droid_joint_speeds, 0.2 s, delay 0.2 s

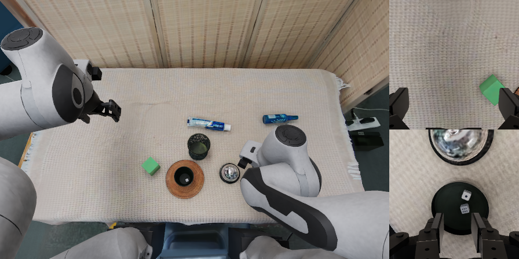R joints 25 -19 -19 -173 -9 144 -92, 261 -205 96, -17 0 -99, 86 -48 -15, 28. L joints 30 -26 -19 -146 -9 120 -33, 393 317 278, -1 0 -100, 10 -99 0, 85. Camera 133 3 876, 37 3 -93, 6 -100 -1

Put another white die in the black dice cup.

[0.03, 0.23, -0.07, 0.02, 0.08, 0.19, -0.27, 0.67, 0.00, 0.00, 0.00, 0.00, 0.00, 0.00, 0.00, 0.00]
